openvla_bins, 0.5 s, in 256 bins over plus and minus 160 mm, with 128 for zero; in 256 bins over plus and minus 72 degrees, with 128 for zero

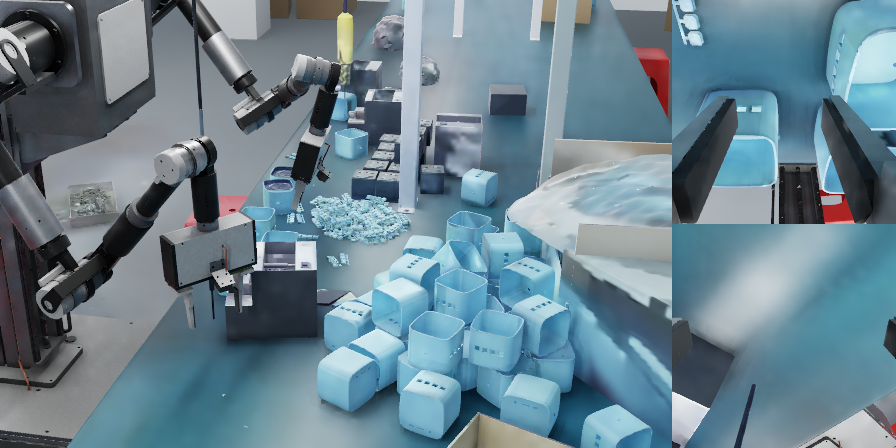R -206 151 1545, 2 90 43, -82 26 -52, 82. L -85 -52 1974, -27 87 42, -15 39 -91, 34. Camera 881, 0 -91 -41

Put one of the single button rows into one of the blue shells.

128 128 128 128 128 128 255 144 142 181 125 139 106 100
